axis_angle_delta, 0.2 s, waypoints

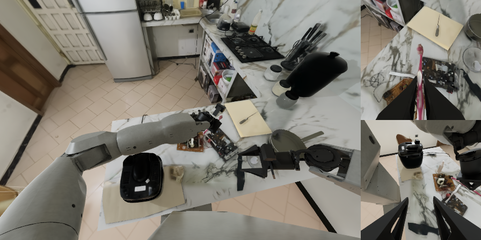R 289 -171 261, 10 82 -56, 99 -12 1, 54. L 528 -120 158, 44 -46 -77, -70 -71 3, 15. Base. Head 0 56. Camera 161 62 734, 56 1 -83, 1 -100 0

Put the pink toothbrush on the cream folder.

right position: 0.1 -0.1 -0.1; rotation: -0.59 0.37 -0.72 0.2; gripper: 5.6
left position: 1.1 -10.0 -1.0; rotation: -0.25 -0.25 -0.93 4.8; gripper: 0.0
base: 0.0 0.0 0.0
